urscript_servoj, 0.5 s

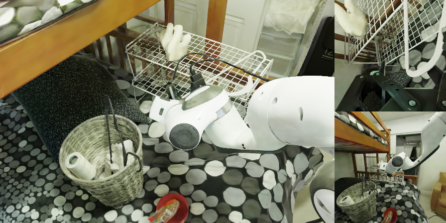R joints 40 14 -21 -115 -101 154 8, 701 209 347, 86 -19 -47, -50 -33 -80, 76. Camera 3 396 1000, 70 -15 -70, -21 -98 0
servoj([0.6946, 0.2513, -0.3597, -2.0033, -1.7667, 2.6957, 0.1321])
rq_move(36)

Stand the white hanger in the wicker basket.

servoj([0.6830, 0.2916, -0.3626, -1.9633, -1.7814, 2.7127, 0.1606])
rq_move(35)
